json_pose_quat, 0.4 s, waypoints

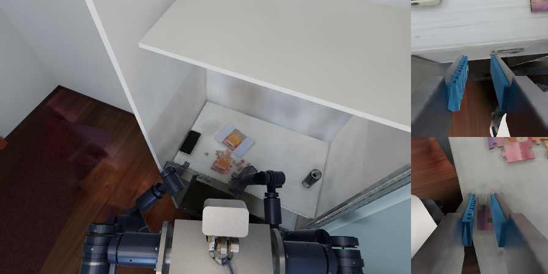R 418 -75 19, 27 39 -88, 82 -58 -1, 16. L 446 170 68, 42 -22 -88, -44 -90 1, 22. Camera -83 37 1326, 51 3 -86, 5 -100 -1
{"right": {"position": [0.418, -0.075, 0.019], "rotation": [0.118, -0.861, -0.445, -0.215], "gripper": 0.016}, "left": {"position": [0.446, 0.170, 0.068], "rotation": [0.061, 0.945, -0.218, 0.237], "gripper": 0.022}}

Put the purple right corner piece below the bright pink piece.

{"right": {"position": [0.418, -0.076, 0.016], "rotation": [0.114, -0.860, -0.450, -0.214], "gripper": 0.015}, "left": {"gripper": 0.021}}
